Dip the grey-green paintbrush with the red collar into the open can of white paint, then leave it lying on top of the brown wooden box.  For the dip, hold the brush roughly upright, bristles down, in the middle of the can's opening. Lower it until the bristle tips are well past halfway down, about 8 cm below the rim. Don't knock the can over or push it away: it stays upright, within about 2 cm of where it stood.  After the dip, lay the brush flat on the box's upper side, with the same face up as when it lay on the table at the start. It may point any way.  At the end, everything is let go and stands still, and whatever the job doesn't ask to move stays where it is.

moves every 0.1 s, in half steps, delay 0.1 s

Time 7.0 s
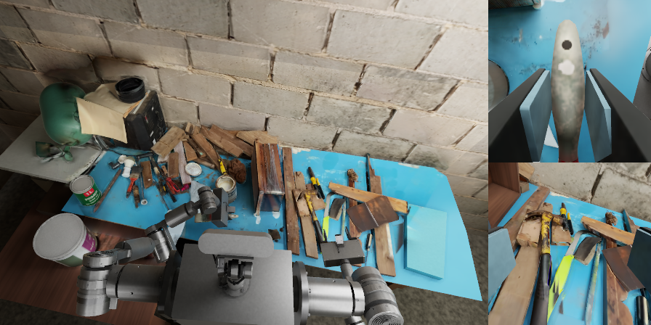C555 R604784367504536593597476505082e606762236 L488797391535593512506511401023e417761352

L494420508512484471490
L496444504509488479490
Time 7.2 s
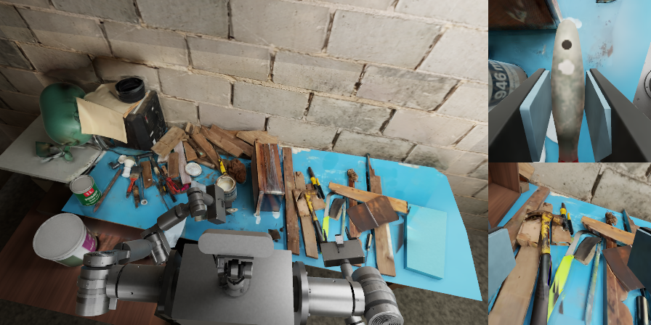C555 R604784367504536593597476505082e606762236 L487787392545587520514515402023e414763350

L496470502505492490490
L498494500
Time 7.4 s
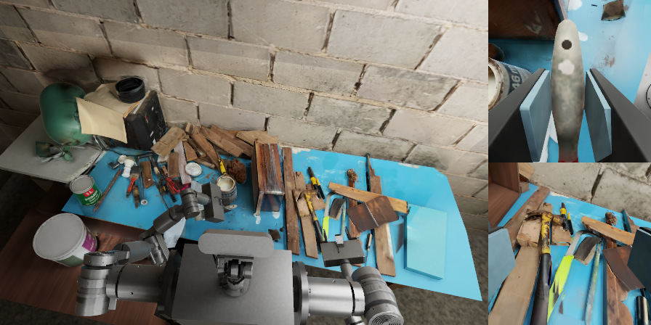C555 R604784367504536593597476505082e606762236 L487784393548585523518517403023e413764349

hold
hold
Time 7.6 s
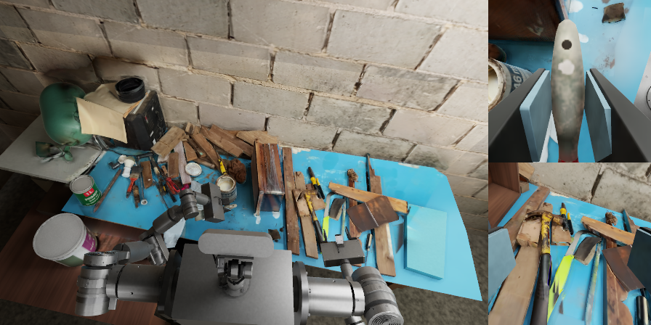C555 R604784367504536593597476505082e606762236 L487784393548585523518517403023e412764348

hold
L501482522505494488490
L503462544511486477490
L502444562516478467490
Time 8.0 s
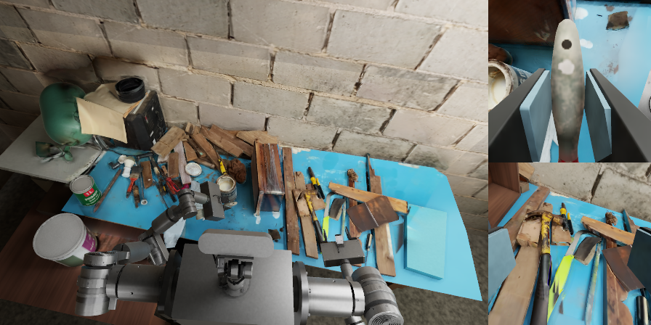C555 R604784367504536593597476505082e606762236 L487780397554579529524519405023e411765347

L502430578520474457490
L501430580519474455490e477520475
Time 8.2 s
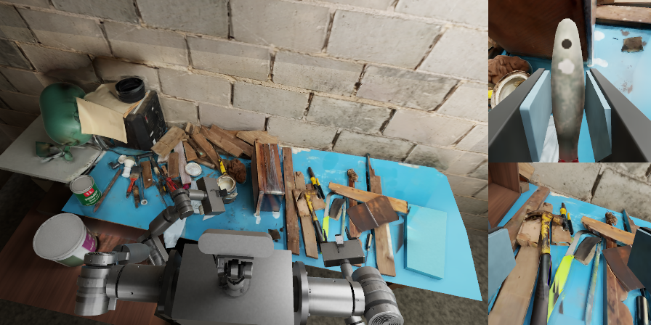C555 R604784367504536593597476505082e606762236 L488772406562567541537521409023e410767345

L500430578520474457490e485518475
L496434578522474457490
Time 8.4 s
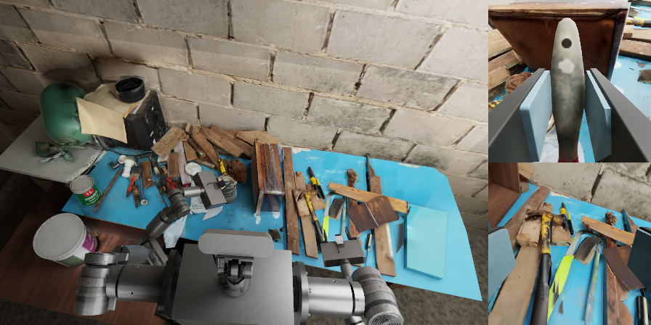C555 R604784367504536593597476505082e606762236 L488763415568551552549521416023e409769342

L496440576521474455490
L494458568519472455490
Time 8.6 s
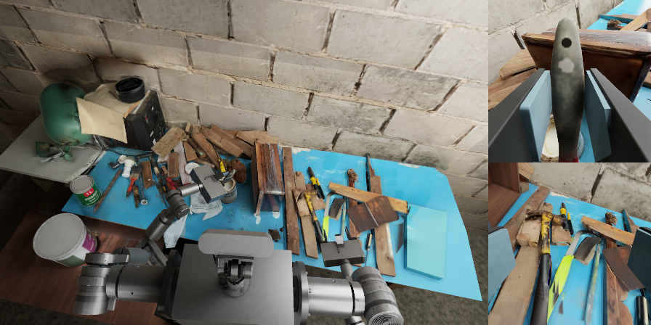C555 R604784367504536593597476505082e606762236 L488756424570534563561518423023e411772337

L492472563520472457490e525524446
L489496551518476461490e519518451
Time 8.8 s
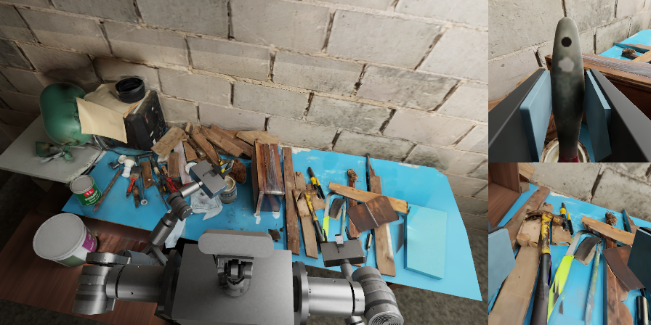C555 R604784367504536593597476505082e606762236 L487752431567517572572512431023e414774331

L487516545514480463490
L490532533510484471490
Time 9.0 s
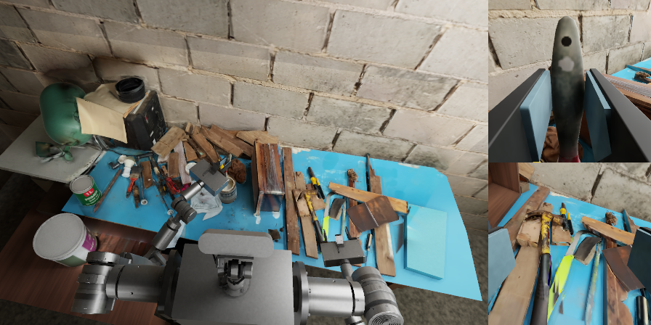C555 R604784367504536593597476505082e606762236 L486753436562502578578505438023e417776326

L493546520507488482490
L497560510504494492490
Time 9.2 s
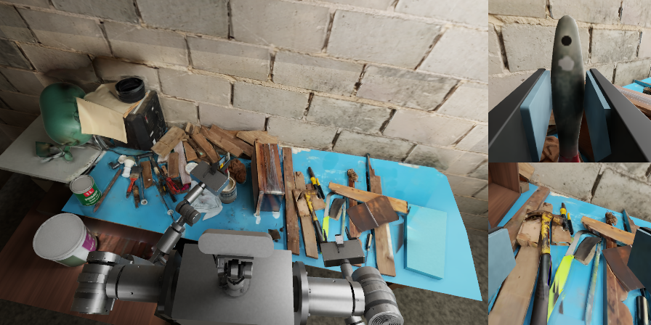C555 R604784367504536593597476505082e606762236 L485757438558495581581502442023e419776323

L498568502
L500572500
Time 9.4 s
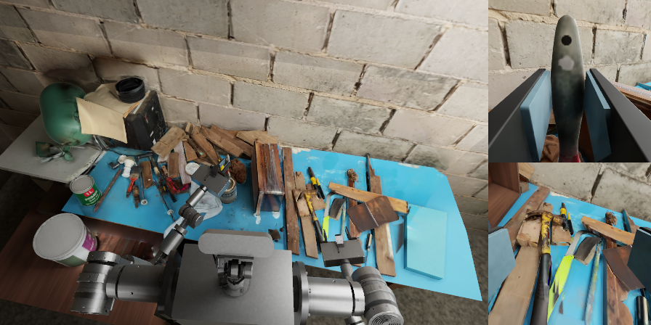C555 R604784367504536593597476505082e606762236 L485764439558494581581501442023e419777321

L500572500
L498572500
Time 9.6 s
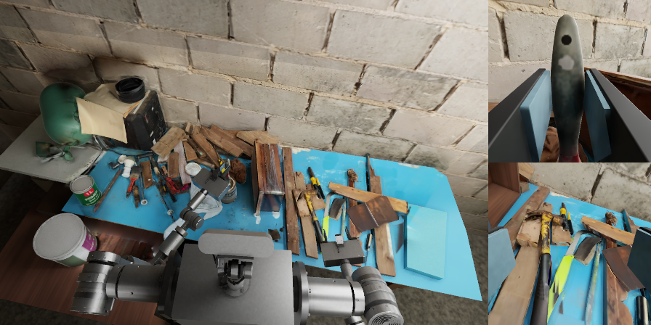C555 R604784367504536593597476505082e606762236 L485769439558494581581501442023e418777321

L498572500
L500556500
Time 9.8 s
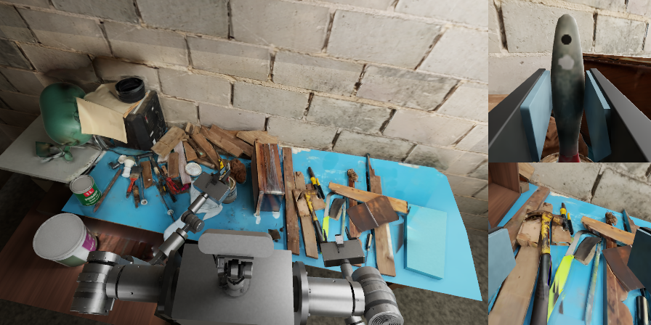C555 R604784367504536593597476505082e606762236 L485779438558494581581501442023e417777322

L500542500
L500520500
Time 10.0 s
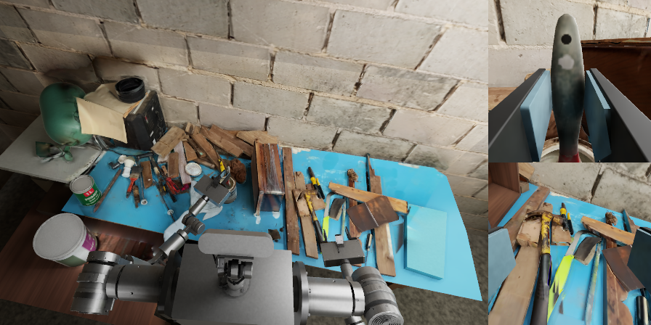C555 R604784367504536593597476505082e606762236 L485784438558494581581501442023e417777322

L500506500
hold
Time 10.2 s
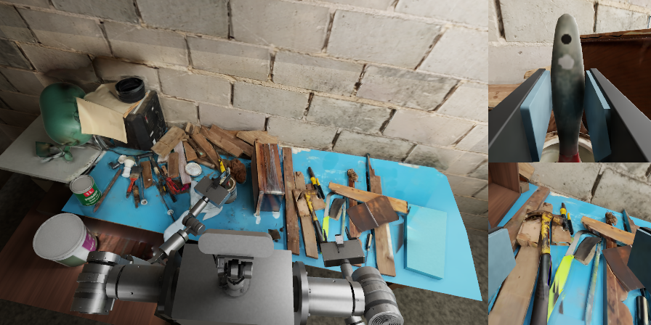C555 R604784367504536593597476505082e606762236 L485785438558495581581501442023e417777323

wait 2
R489482527506492498500 L500468500
R477464553510486493500 L500436500
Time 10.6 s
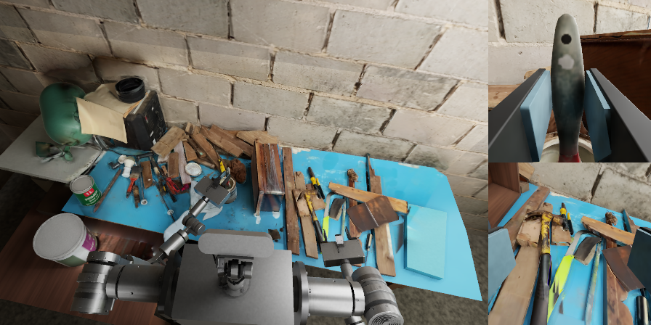C555 R604783369503535594597476506082e608763239 L485783438558495581581501442023e417777322

R462446574513480489500 L500408500
R447434587517474489500e601526612 L498384500
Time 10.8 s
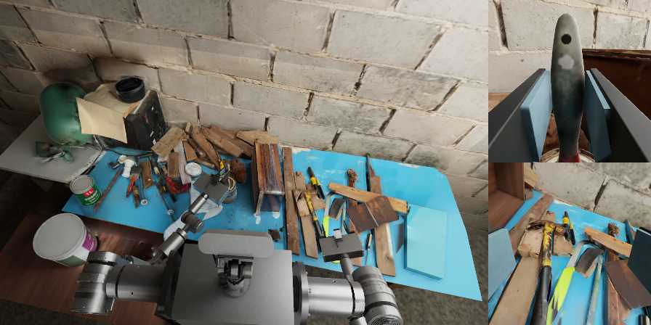C555 R600778377497530595595472512082e616766247 L485773439558495581582502442023e418777321

R437436586517476489485e591520623 L498384504496496496490
R430442580515478489485 L500398506490492493490
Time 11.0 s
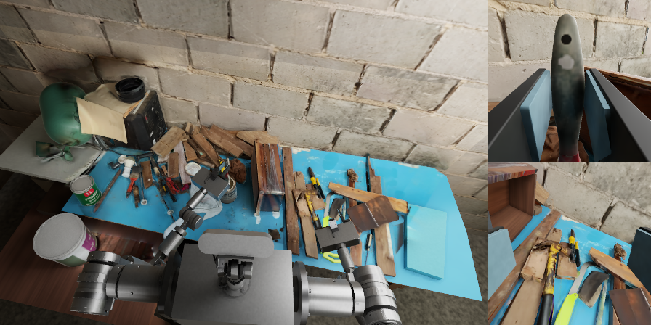C555 R593771386490525596592467518074e624769260 L485761439557496582582500443023e422776321

R420448573514482491494 L501422514479484487490
R412450569512484493500 L501440522469476486490
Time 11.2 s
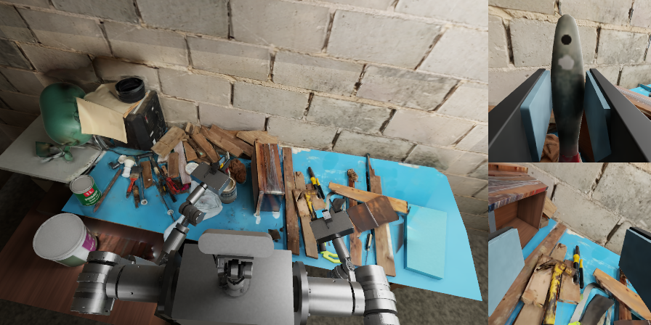C555 R585765394484520597590463523069e626771272 L485752440552501585585492448023e429774322

R399456560512484495500e495512622 L505458526461470484490
R395460552510486493500e485506617 L506470528457468480490
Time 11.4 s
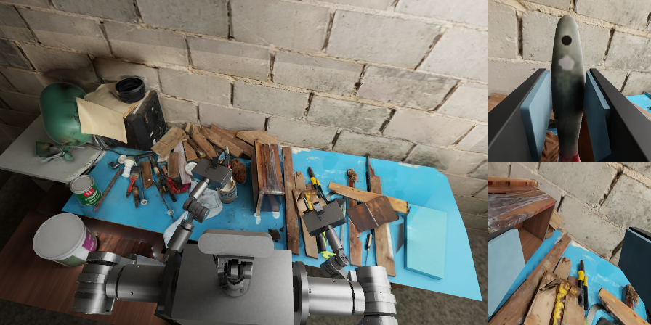C555 R573761401478517596588461527069e625773284 L485749443542512590590479461023e432771327

R385466549508488494500 L506470530457466482490e502446604
R376466545508490498500 L508468530459468482490e501424616
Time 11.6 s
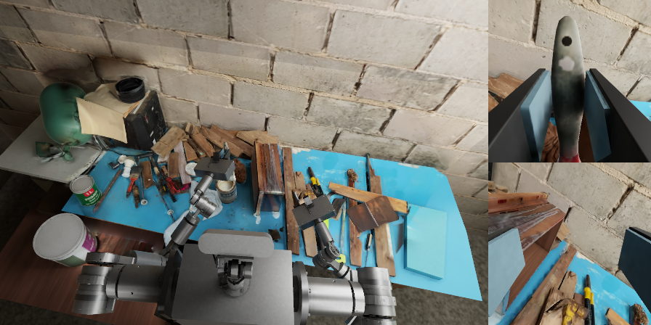C555 R562757406474515596586457530068e620774296 L485747446532525591592467478023e433765338

R374470543508492498500 L506464530459468482490
R372470541508492498500e429490598 L506466530457468482490
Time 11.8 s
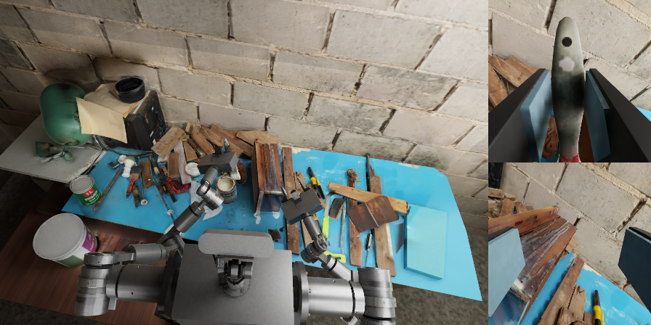C555 R549755410472513595584456531068e612775305 L485745449522539589591458496023e434755349

R372470541506490498500e435478598 L508464530459468482490e504362608
R376468543508490496500 L504464532459466482490e499344596
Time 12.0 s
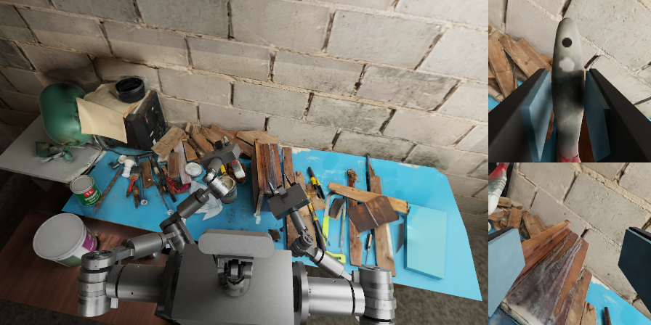C555 R535752415469512594583454533068e604773315 L487742452515553584587452514022e435741360

R374468541508492496500 L499468526467474488490
R374470539506492498500 L499470518477482491490
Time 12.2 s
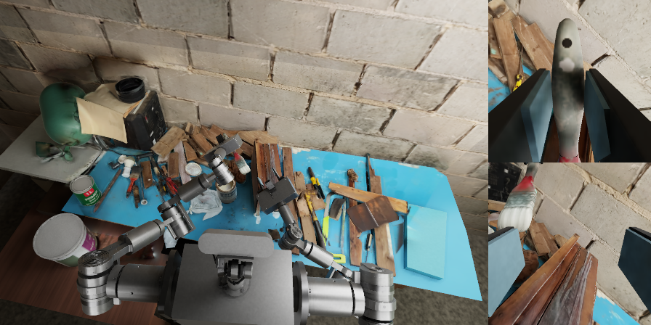C555 R522750420466510594581452534068e595771322 L487739455510563577582451529022e436728367

R400474532504492498500 L500486508488490495490
R429480522504494498500e462468544 L498492504
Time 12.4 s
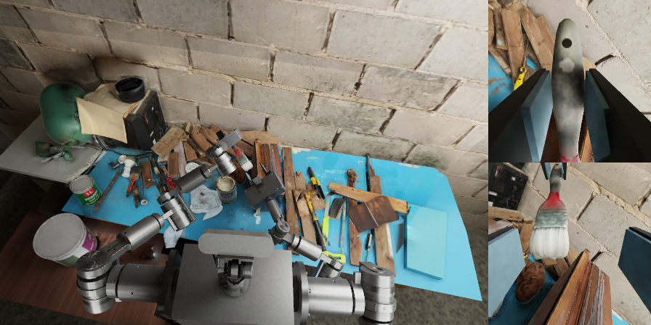C555 R510746423463508593579451536068e588768328 L486737456508567574579451536022e436721369

R465490512e486480529 Le483488511
R490494503 Le485488511
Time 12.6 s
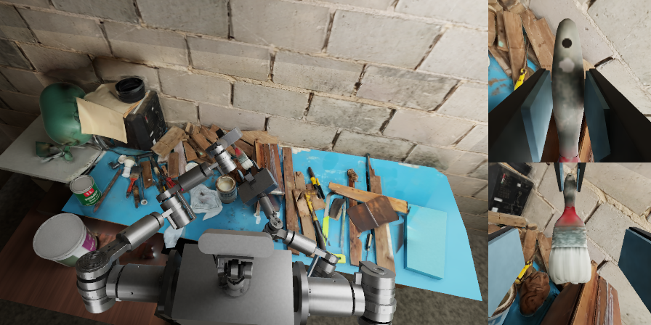C555 R506746424462508592578450536068e586766331 L487739455508568573579451536022e435720370

L496498502
hold
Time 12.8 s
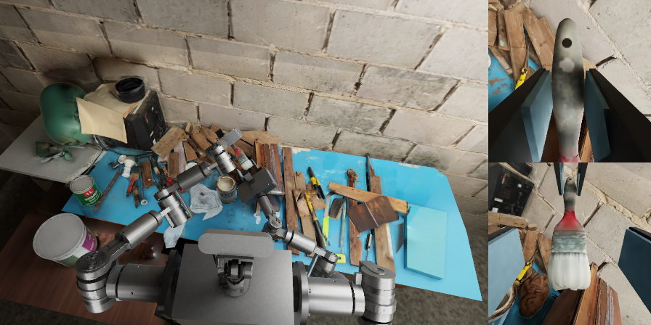C555 R506746424462508592578450536068e585765331 L486738456507567574579451536022e435719371

hold
hold
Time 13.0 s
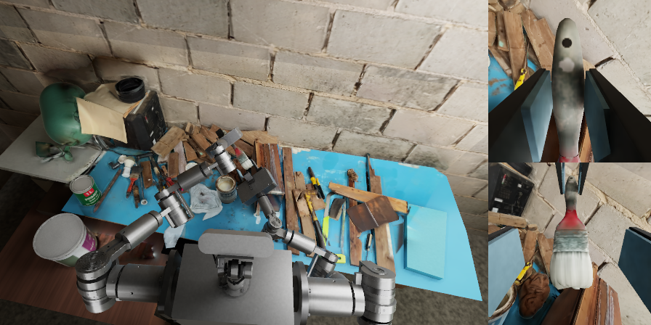C555 R506746424462508592578450536068e585765331 L487738456508567574579451536022e435719371

hold
hold
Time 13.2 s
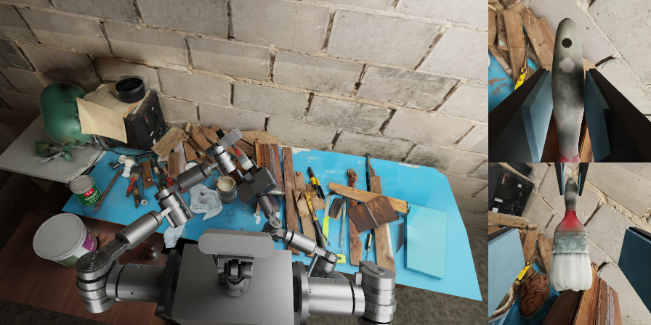C555 R506746424462508592578450536068e585765331 L486738456508567574580451536022e435719371

hold
hold
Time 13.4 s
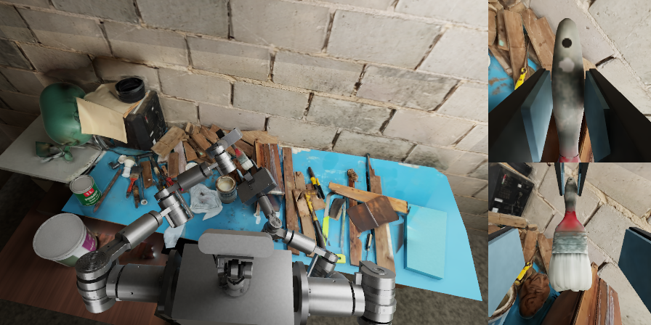C555 R506746424462508592578450536068e585765332 L486738456507567574580451536022e435719371

R491504525
R481508549498500500500
R479506553498500500491
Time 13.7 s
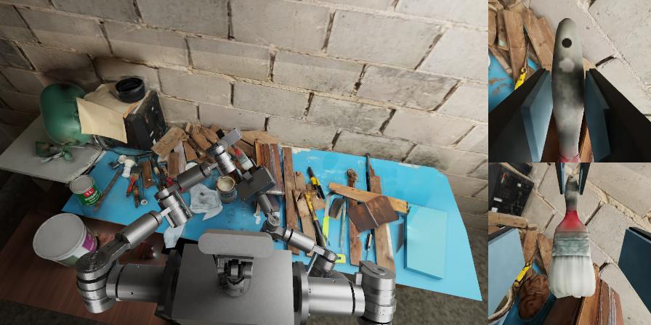C555 R504747430462508592578450537068e584763334 L486738456507567574580451536022e435719371

R481502551500500500491
R483502545e490466537
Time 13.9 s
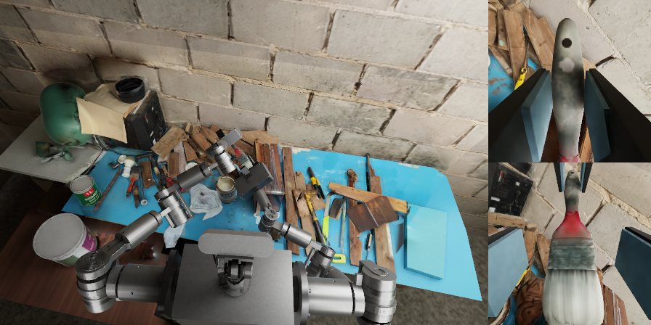C555 R502747434462509592578450537062e582761336 L486738456507567574580451536022e435719371

R484502541e492464539
R491500527500500498460
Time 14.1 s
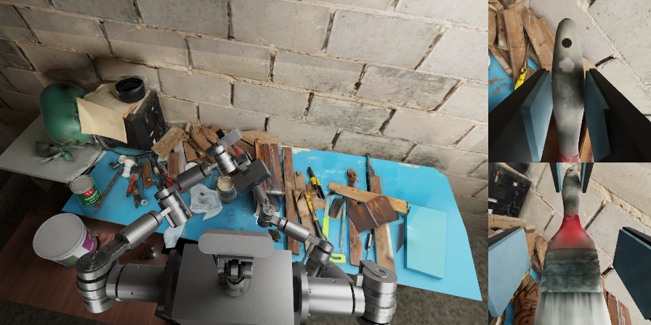C555 R500748439462508592579450537060e581757340 L486738456507567574580451536022e435719371

R497500512500500500460
R496498502500500500460
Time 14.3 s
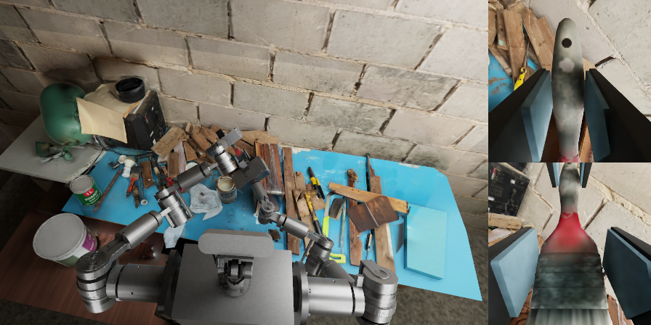C555 R500748441462509592579451537041e580756341 L486738456508567574579451536022e434719371

R498500500500500500460e502494508
R500500500500500500460e504494508
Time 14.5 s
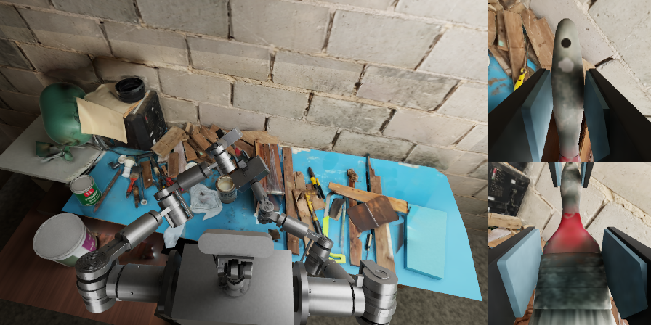C555 R500748441463509592579450537041e580755342 L486738456507567574579451536022e434719371

R500498500500500500460
L500500500500500500517
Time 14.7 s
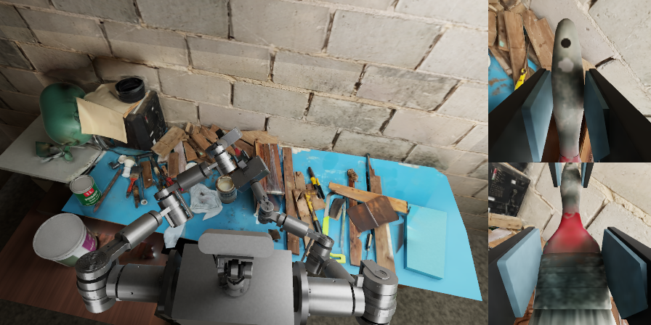C555 R500748441462509592578450537041e581755342 L486738456507567574579451536022e434719371

L500500500500500500517
L500500500500500500512
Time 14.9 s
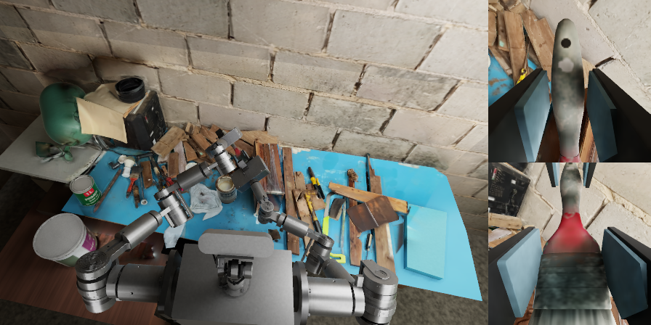C555 R500748441463509592579450537041e581755342 L486738456507567574579451536038e434719371

hold
hold
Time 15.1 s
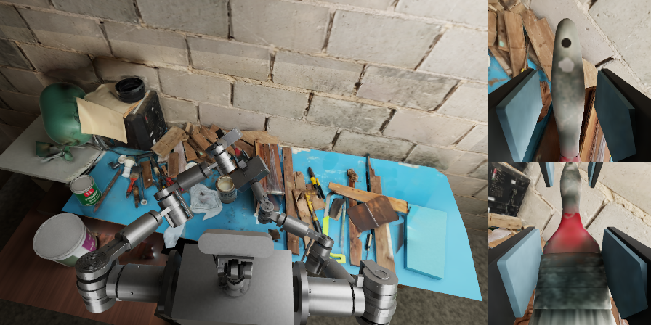C555 R500748441462509592579450537041e581755342 L486738456507567574579451536038e434719371

hold
L495486484502500500522
L488472467502502500522
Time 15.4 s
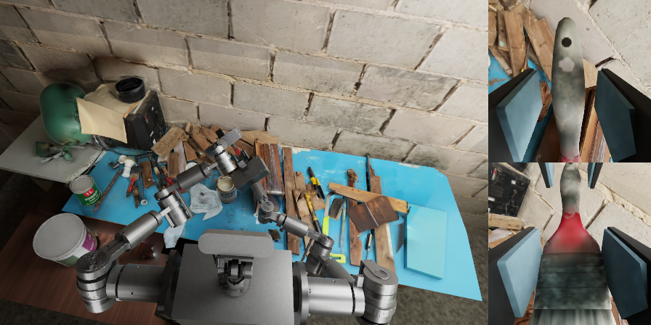C555 R500748441462509592579450537041e581755342 L486736454508566574579451536052e434719371

R516504503492508506490 L466476464506506502509
R530506506483516515490 L442484469512508505500
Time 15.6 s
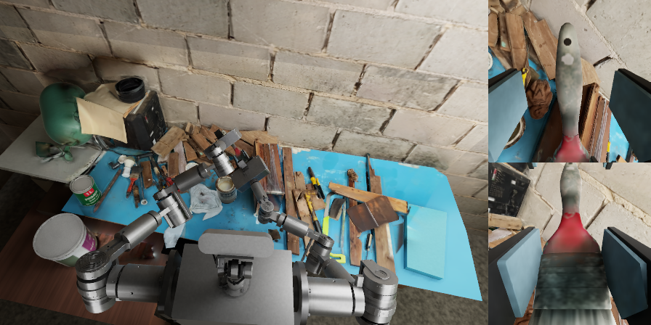C555 R501748441465510593581453536041e580755342 L483733450509565576580450533060e430723372

R544508507473524522490e493488510 L419504485516510507500e406554509
R553512509467530526490e491482515 L406516495518514507500e388562500
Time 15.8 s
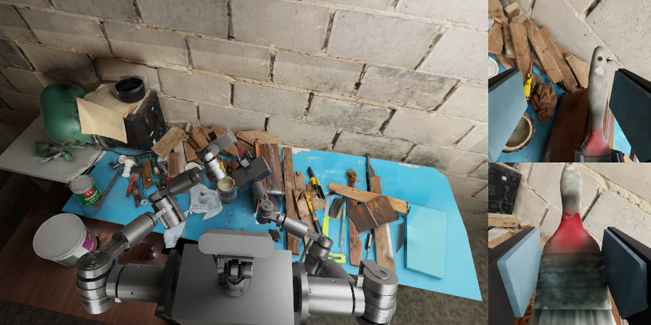C555 R506750442472518594587464533041e579754343 L475732448511560579583450526060e421728372

R555510509470530528490 L398522500519512509500
R554510507468530528490 L396524500519512509500
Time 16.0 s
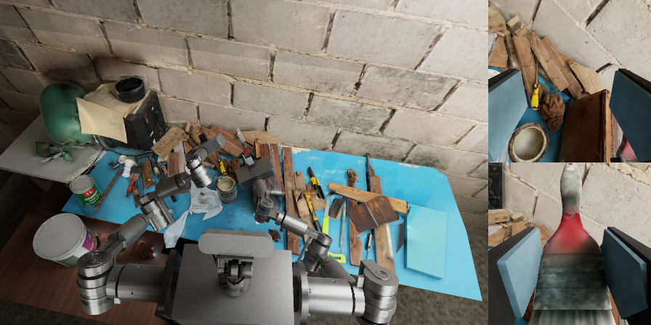C555 R513751443481526595594476525041e577752344 L464734448513554583585451518060e409735371

R555510509468530528490 L418520499514510507500
R553508509468530528490e493466526 L438514500510508505500e448548469
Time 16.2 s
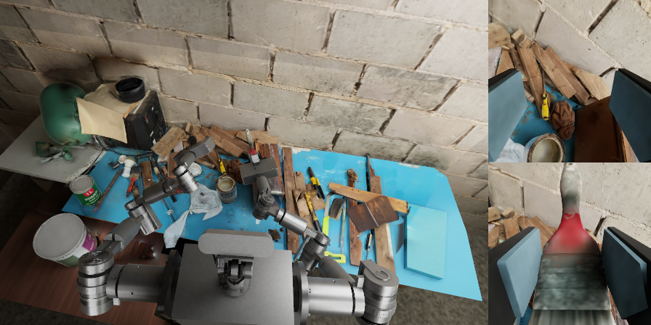C555 R519752444489537592598489516041e575750345 L455737448515550585587453512060e399740369

R555518509469530526490e504464532 L470508500506504504500e487536477
R553518509473528524490 L492506498
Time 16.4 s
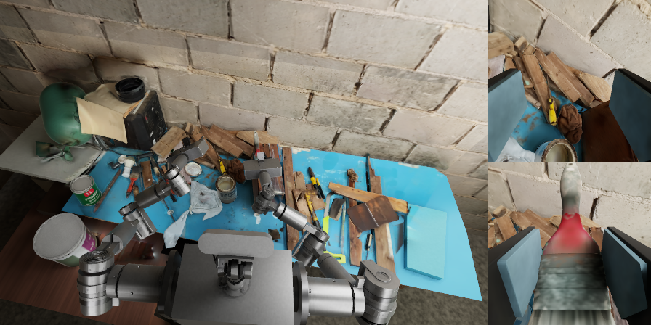C555 R524754445495547588600501506041e575747348 L451738448516548586589454509060e396744367

R555530509473526524490
R554542507475524521490
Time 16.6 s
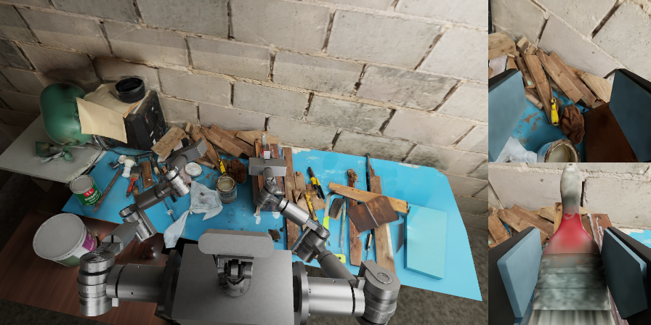C555 R530757446499554584600508497041e575745349 L451738448516548586589454509060e396745366

R542540506483518515490e523490513
R530532504489512511490e527490512 Le512510495
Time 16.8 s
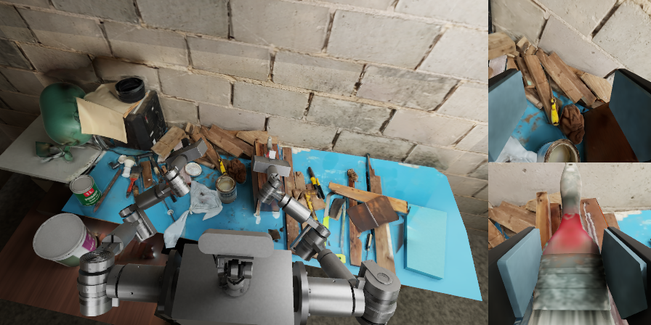C555 R535763446501562578598516486041e577744350 L451738448516548586589454509060e397745366

R520514505494506504490 Le512510495
R506504502
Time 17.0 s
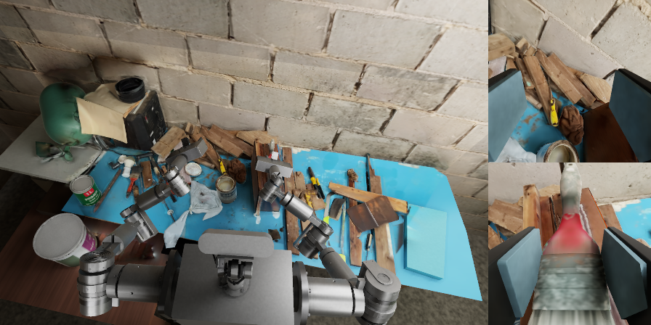C555 R537764446502564577597517483041e578744351 L452737448516548586588454509060e397745366

hold
hold
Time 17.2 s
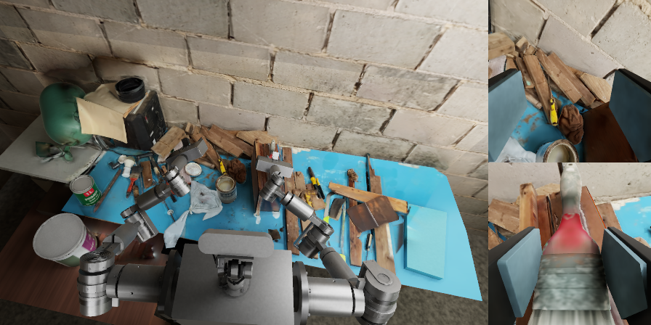C555 R537764447502564577597517483041e578743351 L452737448516548586588454509060e398745366

hold
R502524492
R503548484502500498490
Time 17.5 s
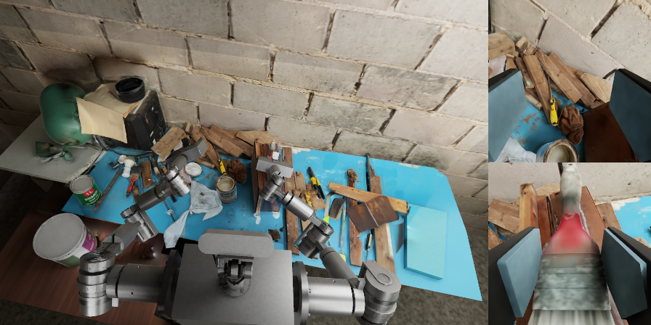C555 R537765446501564577597518483041e579744351 L452737448516548586588454509060e398745366

R497546488
R488532495
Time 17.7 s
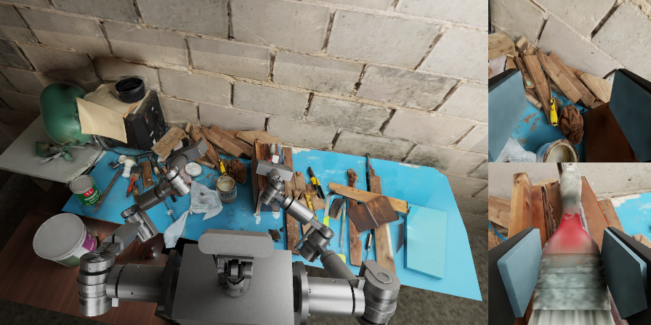C555 R538771445502563577597517483041e579747349 L452737448516548586588454509060e398745366

R488516499e510496505
R492508498e515490509
